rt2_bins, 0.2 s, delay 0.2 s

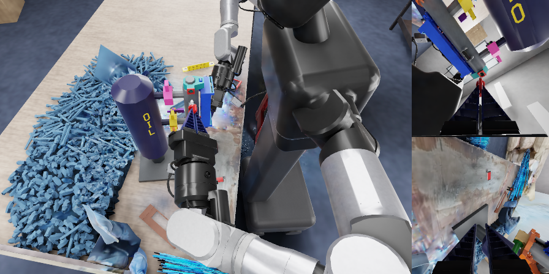R 246 -61 132, 26 68 -68, 0 71 71, 20. L 293 108 429, 4 -100 -2, 83 2 56, 7. Camera 278 469 887, -3 -53 -85, -100 5 0

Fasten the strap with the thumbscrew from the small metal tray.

0 129 127 128 126 120 132 204 129 124 128 128 133 127 255
